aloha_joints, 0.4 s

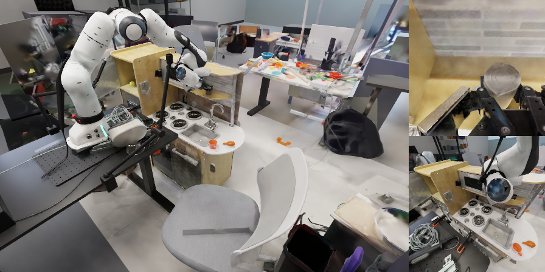R joints -26 39 12 -101 128 163 32, 732 -176 280, 83 9 -56, 10 -99 -1, 38. Camera -317 -1081 903, 60 54 -60, 67 -74 1
[-0.449, 0.683, 0.218, -1.769, 2.232, 2.844, 0.554, 0.43]

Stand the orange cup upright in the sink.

[-0.451, 0.683, 0.216, -1.779, 2.246, 2.837, 0.540, 0.75]
